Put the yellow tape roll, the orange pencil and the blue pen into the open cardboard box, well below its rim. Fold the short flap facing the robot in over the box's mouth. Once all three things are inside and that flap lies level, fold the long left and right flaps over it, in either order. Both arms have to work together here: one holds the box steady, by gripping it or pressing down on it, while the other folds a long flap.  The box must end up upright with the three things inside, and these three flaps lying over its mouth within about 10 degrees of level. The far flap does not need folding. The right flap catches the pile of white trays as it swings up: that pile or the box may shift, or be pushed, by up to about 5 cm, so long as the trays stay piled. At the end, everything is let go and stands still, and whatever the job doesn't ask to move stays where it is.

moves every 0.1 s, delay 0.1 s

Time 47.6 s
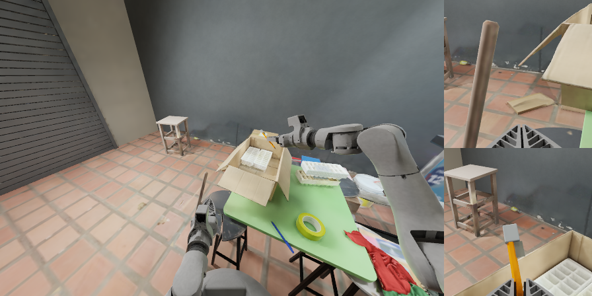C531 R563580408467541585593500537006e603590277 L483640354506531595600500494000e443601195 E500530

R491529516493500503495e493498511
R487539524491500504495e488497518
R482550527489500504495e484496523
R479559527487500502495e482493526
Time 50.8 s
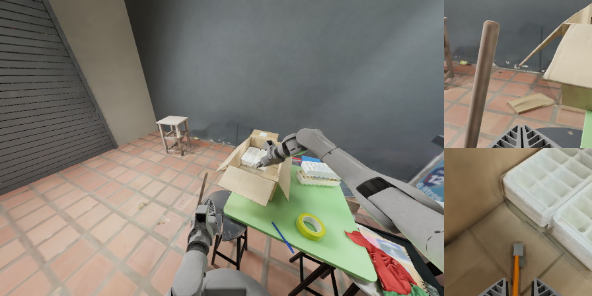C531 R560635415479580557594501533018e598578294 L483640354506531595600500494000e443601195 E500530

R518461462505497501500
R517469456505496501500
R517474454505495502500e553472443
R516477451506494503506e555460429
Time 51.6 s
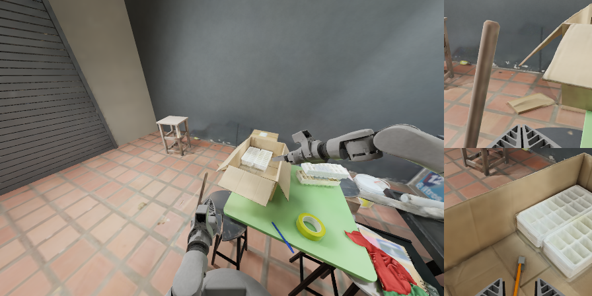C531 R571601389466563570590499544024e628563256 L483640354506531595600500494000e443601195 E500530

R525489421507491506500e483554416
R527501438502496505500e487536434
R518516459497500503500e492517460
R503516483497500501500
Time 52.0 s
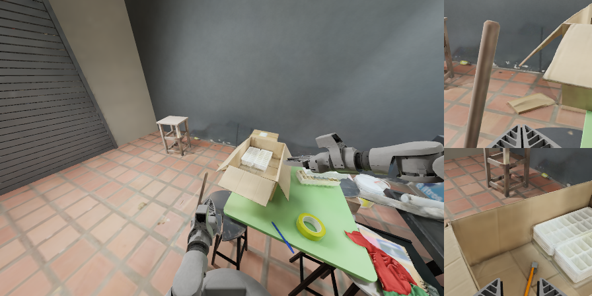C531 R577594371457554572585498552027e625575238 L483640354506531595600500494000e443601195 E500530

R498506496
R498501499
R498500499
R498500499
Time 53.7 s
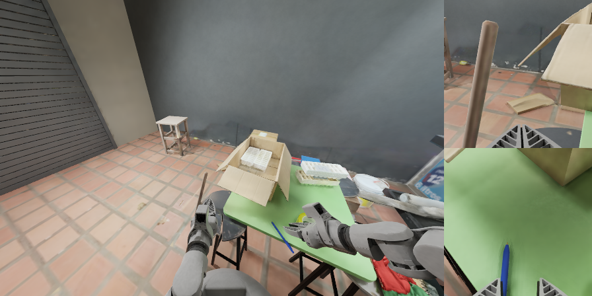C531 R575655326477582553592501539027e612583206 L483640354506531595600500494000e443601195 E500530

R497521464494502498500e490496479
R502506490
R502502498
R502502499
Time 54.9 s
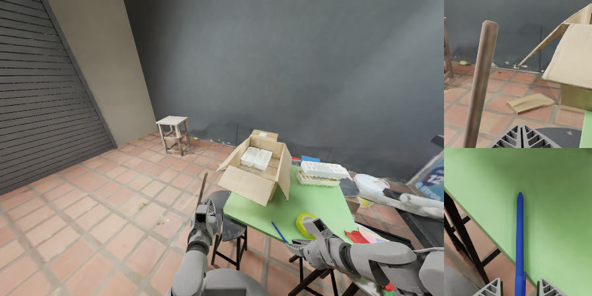C531 R574662315480585548593501537027e609582199 L483640354506531595600500494000e443601195 E500530

R501502500
R501502501e506493499
R499503500e507491500
R499503499500501500500
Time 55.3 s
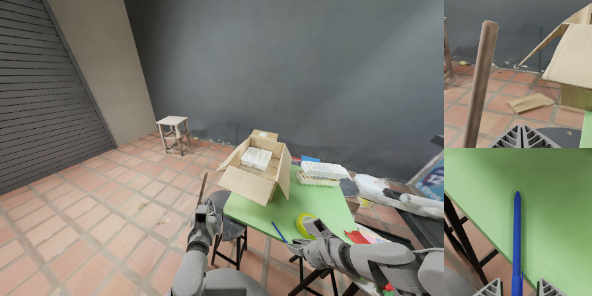C531 R575663316481585548593500537027e610581199 L483640354506531595600500494000e443601195 E500530

R498503498
R497502499
R498501500e505494500
R499501500e506493500
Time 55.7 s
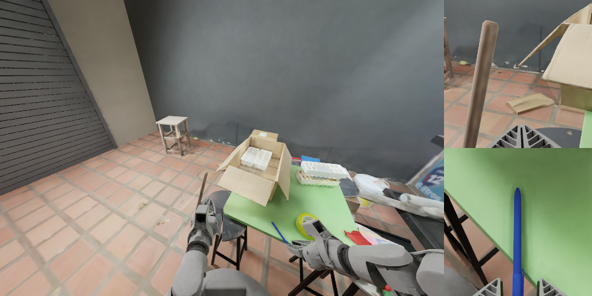C531 R574664315481585549593500536027e610580199 L483640354506531595600500494000e443601195 E500530

R499502499
R500502499
R499503499
R499503499
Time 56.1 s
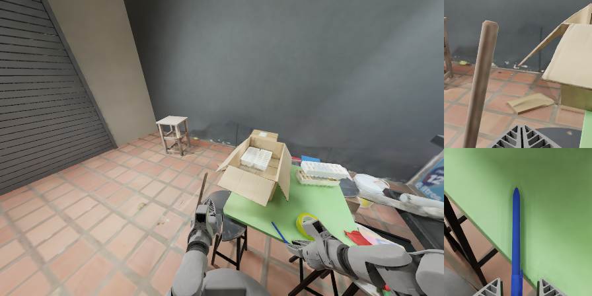C531 R574665316481585549593500536027e612579199 L483640354506531595600500494000e443601195 E500530

R499502499
R499502499
R499503499
R499503499
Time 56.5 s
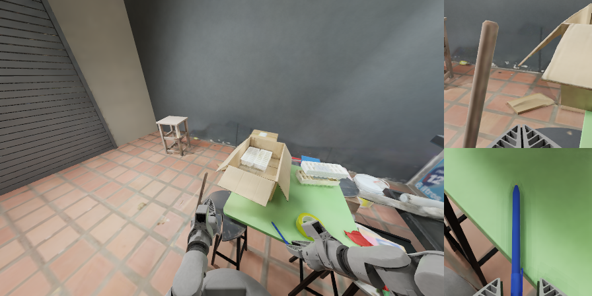C531 R575666315482585549593500536027e611578199 L483640354506531595600500494000e443601195 E500530

R498503499
R498503499
R499502500
R499502500
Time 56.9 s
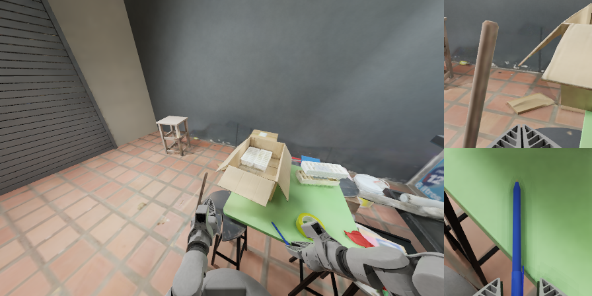C531 R575667315482585549593500536027e611578199 L483640354506531595600500494000e443601195 E500530

R498502500
R498501500
hold
hold
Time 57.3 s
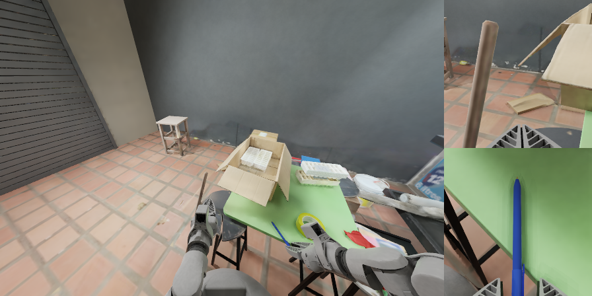C531 R574668315481585548593500536027e611578199 L483640354506531595600500494000e443601195 E500530

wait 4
R500500500500500500473
R500500500500500500473
R500500500500500500490
R500500500500500500493
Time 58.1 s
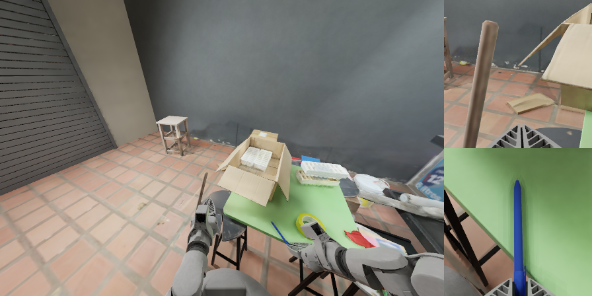C531 R574668315481585549593500536008e612578199 L483640354506531595600500494000e443601195 E500530

R500500500500500500493
R500500500500500500493
R500488500
R500475500501500500493
R500459500505499502493
R499451497507499503493
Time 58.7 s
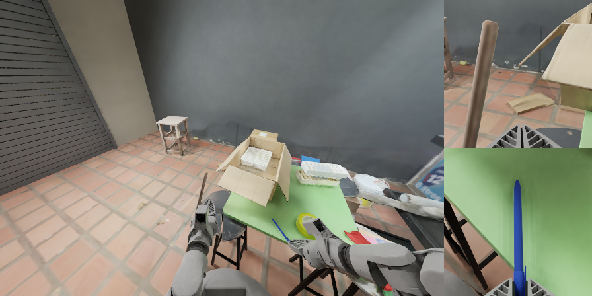C531 R574660316481584551593500536008e611577198 L483640354506531595600500494000e443601195 E500530

R497449497508499504493
R496449500508499505493
R495453512507500504493
R493458523507500504493
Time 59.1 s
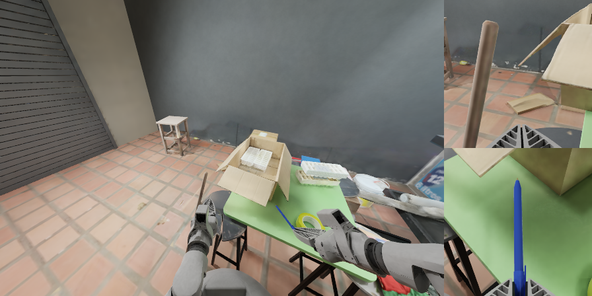C531 R574639318475576560593500538008e610572190 L483640354506531595600500494000e443601195 E500530

R493461538507499502493e517512532
R491466544506499502493e524511545
R493467548506499501493
R493467548506499501493
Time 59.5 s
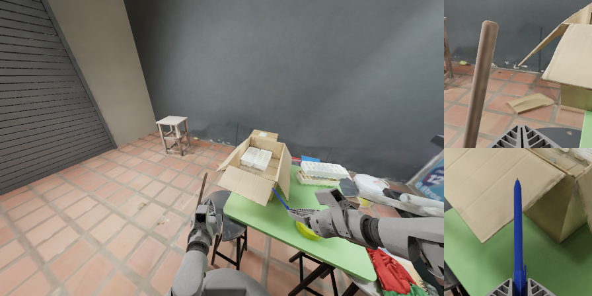C531 R570627330472571565592502538008e614575199 L483640354506531595600500494000e443601195 E500530

R491467549506499501493
R491467549507499501493
R491465550507499501493
R491465549507500502493
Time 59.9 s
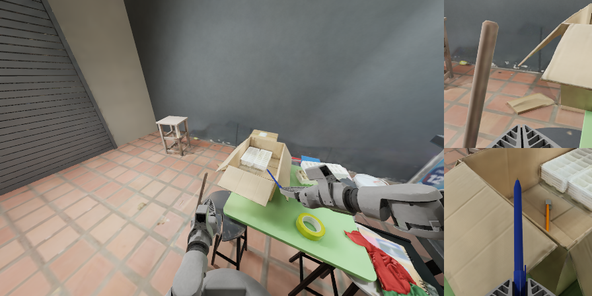C531 R566614350469564570592501539008e623575220 L483640354506531595600500494000e443601195 E500530

R491465549507500501493
R491466548506499501493
R491465548506499501493
R490464549507499502493
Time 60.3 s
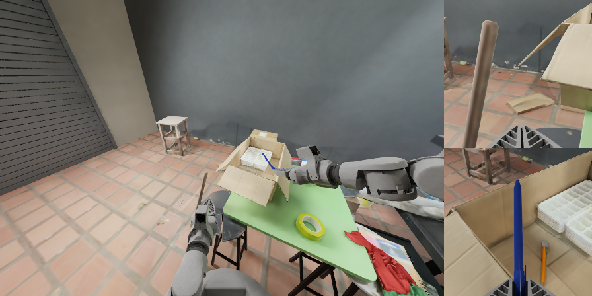C531 R562602369467558574592501540008e628567237 L483640354506531595600500494000e443601195 E500530

R490464548507499502493
R490464548506499502493e505465535
R490464547506499501493e502477539
R492451552509500501493
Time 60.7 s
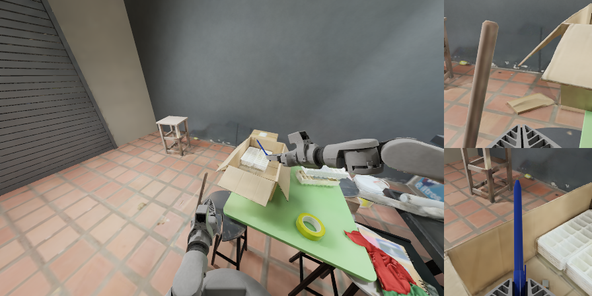C531 R558595386464553577591502541008e630557250 L483640354506531595600500494000e443601195 E500530

R489439559511500502493e486524555
R492443549510500502493e485529547
R485441554510499503493e475534556
R485452537508499503493e481520540
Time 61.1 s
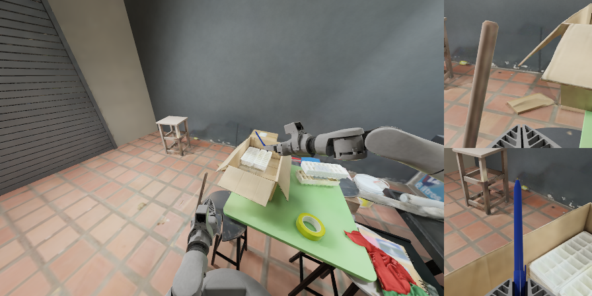C531 R557586400464549580591500541008e628561262 L483640354506531595600500494000e443601195 E500530

R491469516505499502493
R499492502
hold
hold
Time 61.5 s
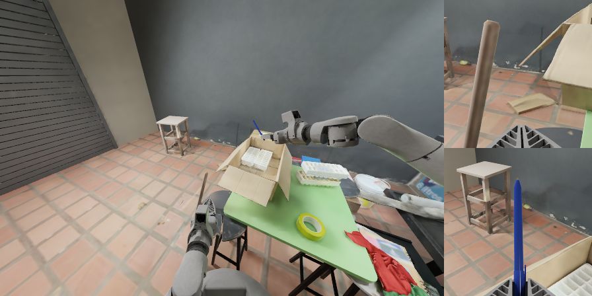C531 R554576407463543582591500542008e624565271 L483640354506531595600500494000e443601195 E500530

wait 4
R501503503e499502501
R506513510498502502493e495507506
R511528520494504504493e489512512
R513544528491505504493e483516520
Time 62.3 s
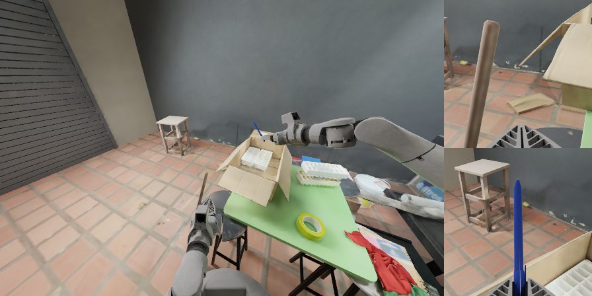C531 R555579408463544582591501541008e623566271 L483640354506531595600500494000e443601195 E500530

R510555532489505504493e477518526
R501567530487505504493e471518531
R492577526486503502493e467516534
R483582520485501498493e463511537
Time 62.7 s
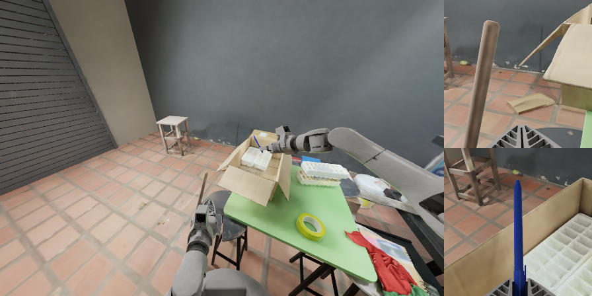C531 R560609420467558574594512532008e613573283 L483640354506531595600500494000e443601195 E500530

R478580513484499495493e460505538
R477570507486498493493e459500537
R482560503488498491493e461497532
R487550499489497489493e464494528
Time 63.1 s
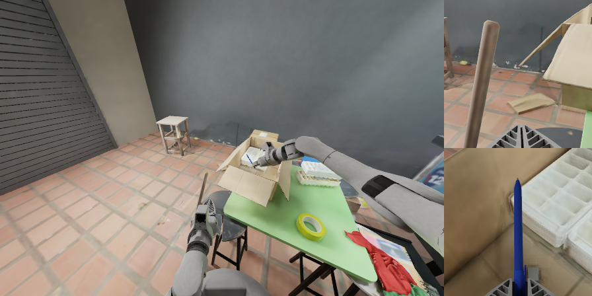C531 R554640423471574561595512530008e600576295 L483640354506531595600500494000e443601195 E500530

R493535499492497489493e469491524
R497520501495498491493e477492517
R499510501497499495493e486495510
R499502502e494497504
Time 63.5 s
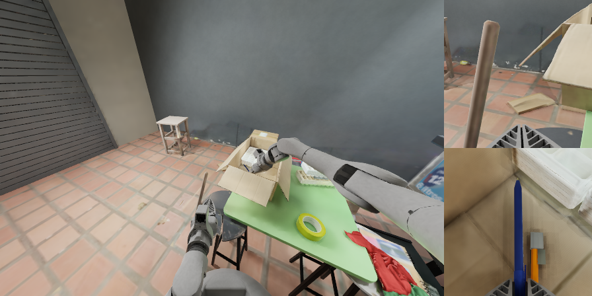C531 R552658422482585549594501533008e588574304 L483640354506531595600500494000e443601195 E500530

hold
hold
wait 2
R500505501
R499511502
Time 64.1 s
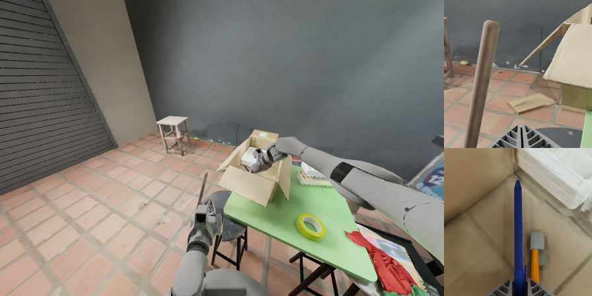C531 R552658422483586549594500533008e586573305 L483640354506531595600500494000e443601195 E500530

R498513504
R498513503
R498509502
R498506502
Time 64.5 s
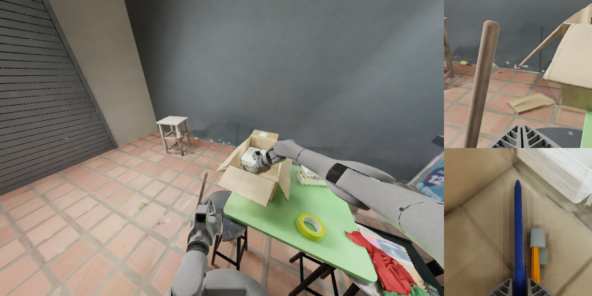C531 R551663423483586549594500533008e584574306 L483640354506531595600500494000e443601195 E500530

R499503501500500500514
R500501500501500500513
R500500500501500500511
hold
